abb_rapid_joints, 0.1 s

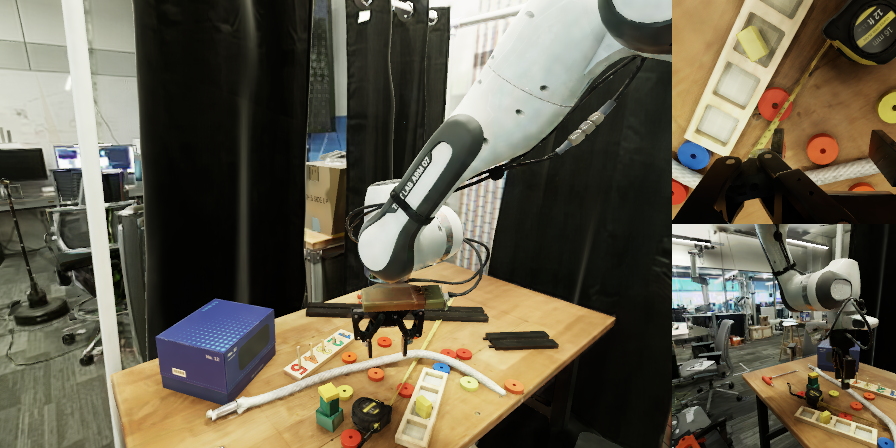R joints 4 13 -11 -134 1 147 36, 517 -62 98, 0 -2 -100, 67 74 -2, 60. Camera 123 463 531, 69 -68 -25, -70 -71 -1
MoveAbsJ [4.4,13.5,-10.6,-133.6,1.1,147.4,35.6], vmax, fine, tool0;
g_MoveTo 60.2;

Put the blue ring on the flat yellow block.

MoveAbsJ [0.6,13.9,-13.7,-135.1,4.9,149.1,38.5], vmax, fine, tool0;
g_MoveTo 60.4;
